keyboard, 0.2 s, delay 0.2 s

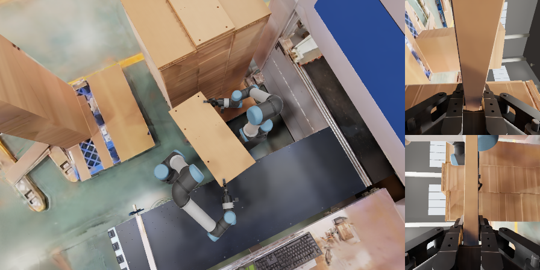R 160 1699 3, -13 11 98, 5 99 -11, 18. L 24 1775 647, -100 6 5, -5 -99 11, 17. Camera 1941, 0 98 20, 100 0 0

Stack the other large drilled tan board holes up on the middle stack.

R> a16 r33 w9 i1 e1 x18 L> a2 r44 w13 i1 e1 x17
